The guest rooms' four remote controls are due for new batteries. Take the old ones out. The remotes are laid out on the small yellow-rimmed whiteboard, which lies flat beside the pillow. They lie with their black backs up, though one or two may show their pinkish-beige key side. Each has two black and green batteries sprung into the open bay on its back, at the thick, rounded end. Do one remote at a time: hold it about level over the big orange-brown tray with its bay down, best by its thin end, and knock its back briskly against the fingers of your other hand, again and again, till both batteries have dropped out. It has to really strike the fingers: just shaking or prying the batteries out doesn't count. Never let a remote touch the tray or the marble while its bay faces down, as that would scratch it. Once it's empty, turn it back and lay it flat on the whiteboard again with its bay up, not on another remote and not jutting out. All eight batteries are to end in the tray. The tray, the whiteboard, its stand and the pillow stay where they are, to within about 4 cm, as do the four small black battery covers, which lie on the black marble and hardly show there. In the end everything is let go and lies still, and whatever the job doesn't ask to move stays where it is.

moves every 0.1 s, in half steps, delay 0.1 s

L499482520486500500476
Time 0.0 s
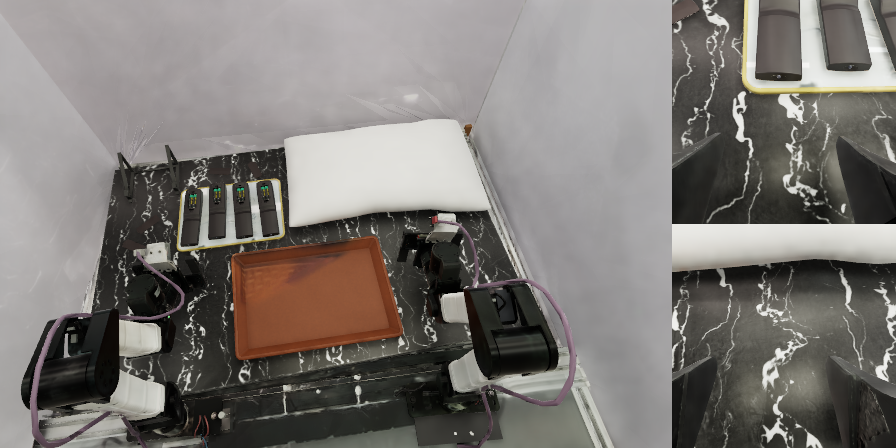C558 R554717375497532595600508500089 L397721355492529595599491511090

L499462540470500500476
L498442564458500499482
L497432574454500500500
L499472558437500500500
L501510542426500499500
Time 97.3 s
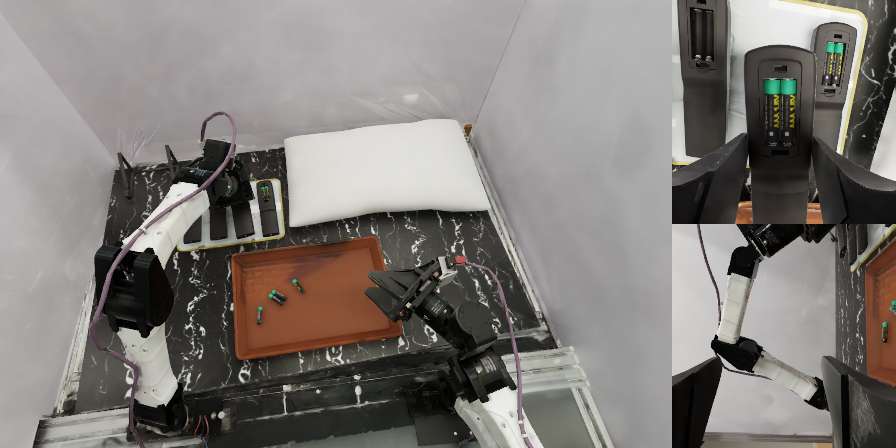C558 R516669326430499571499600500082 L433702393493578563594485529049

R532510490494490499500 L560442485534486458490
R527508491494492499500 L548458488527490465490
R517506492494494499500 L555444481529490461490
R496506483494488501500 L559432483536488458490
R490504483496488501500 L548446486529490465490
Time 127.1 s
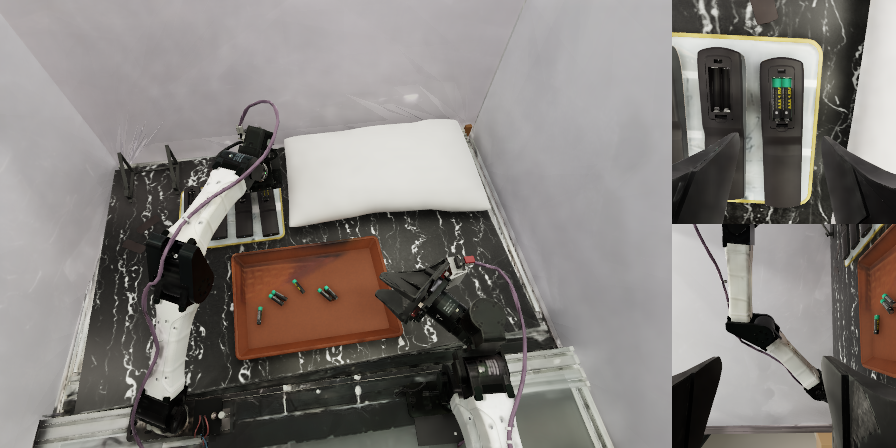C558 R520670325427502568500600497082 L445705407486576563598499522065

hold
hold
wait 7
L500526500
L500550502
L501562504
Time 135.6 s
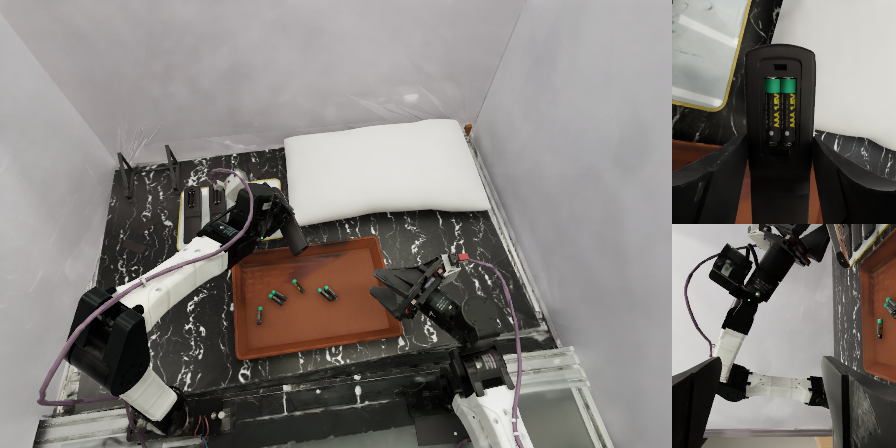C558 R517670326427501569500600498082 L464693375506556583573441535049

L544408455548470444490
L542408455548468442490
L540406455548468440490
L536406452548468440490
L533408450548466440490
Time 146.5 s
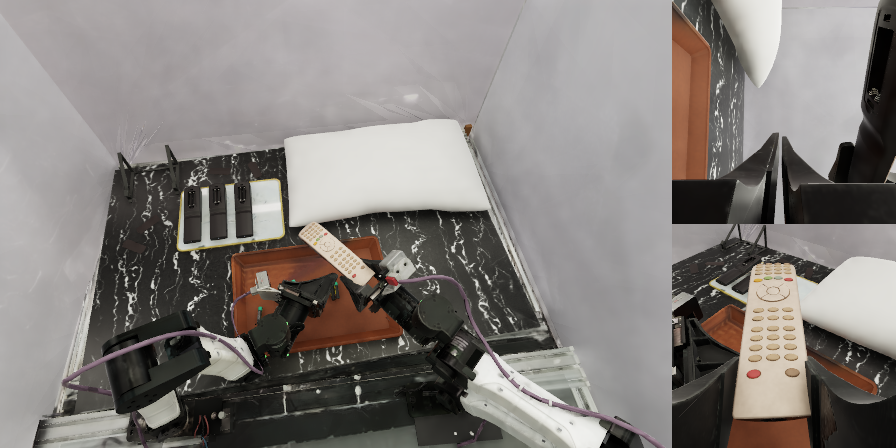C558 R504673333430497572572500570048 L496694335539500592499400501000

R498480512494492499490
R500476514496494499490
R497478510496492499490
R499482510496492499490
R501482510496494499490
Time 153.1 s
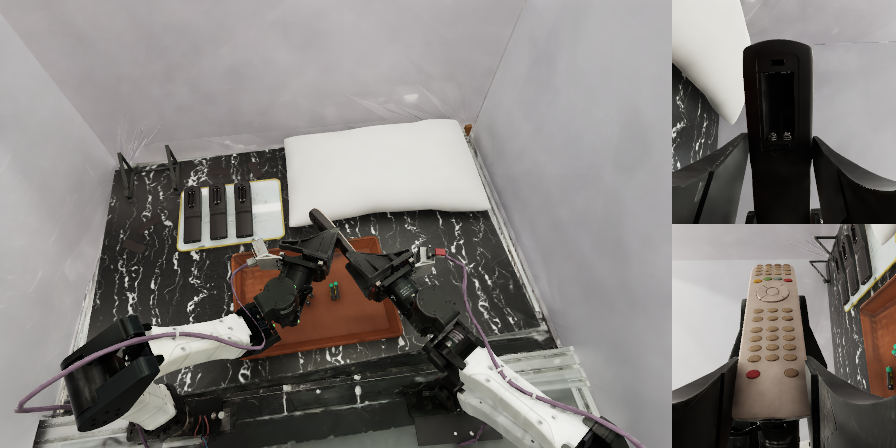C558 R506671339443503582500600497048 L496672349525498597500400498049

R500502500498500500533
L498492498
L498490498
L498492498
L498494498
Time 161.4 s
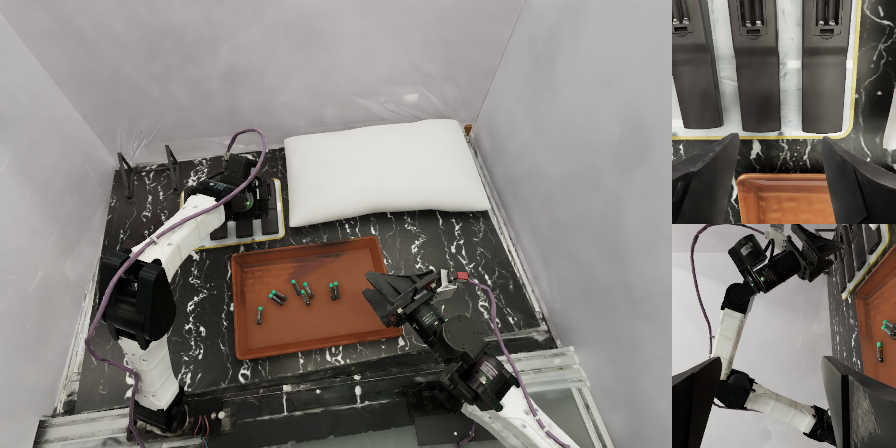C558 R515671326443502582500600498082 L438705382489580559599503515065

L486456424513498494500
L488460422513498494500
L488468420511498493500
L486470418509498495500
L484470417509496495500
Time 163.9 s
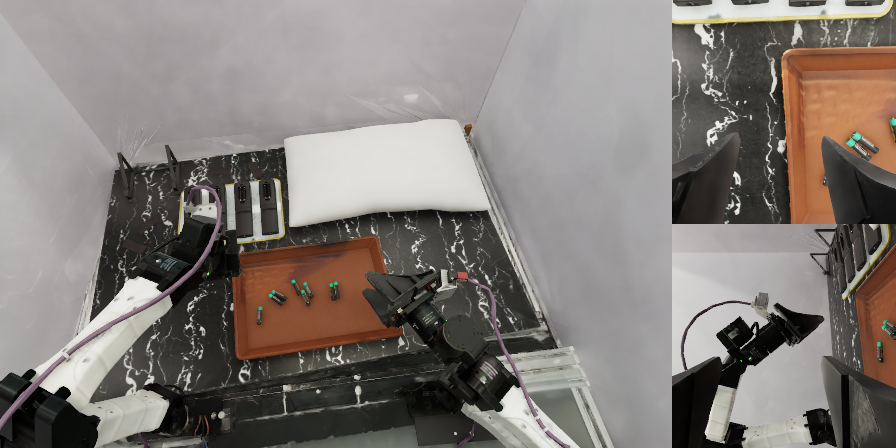C558 R515671326443502582500600498082 L429696343491576564599500515065

hold
hold
hold
hold
hold
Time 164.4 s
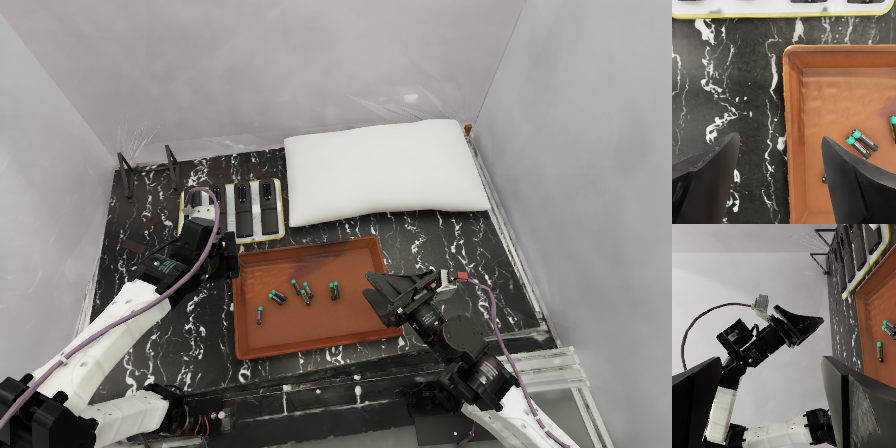C558 R515671326443502582500600498082 L429696342491576564599499516065

hold
hold
hold
hold
hold
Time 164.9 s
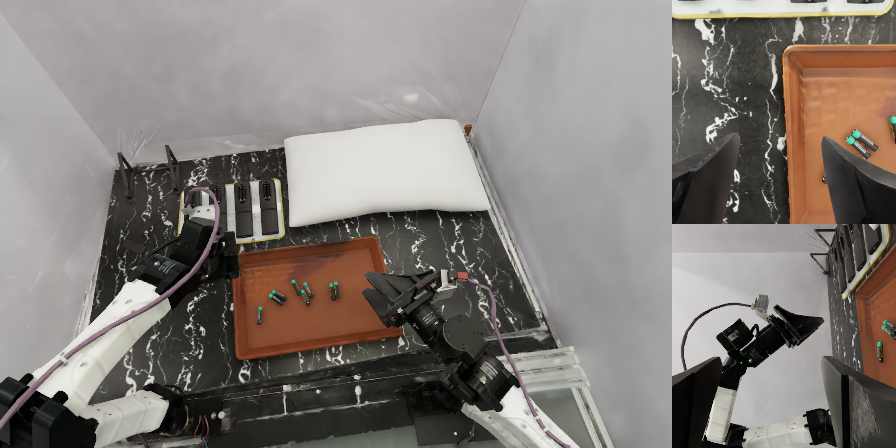C558 R515671326443502582500600498082 L429696342491576564599499516065

hold
hold
hold
hold
hold
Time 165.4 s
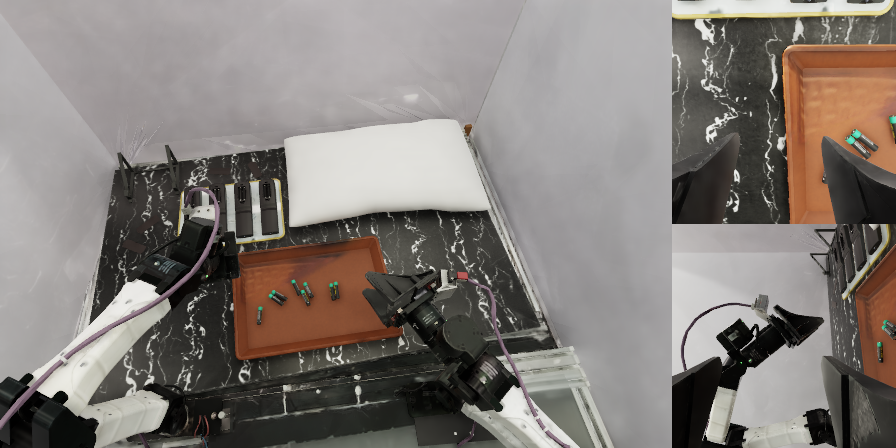C558 R515671326443502582500600498082 L429696342491576564599499516065

done
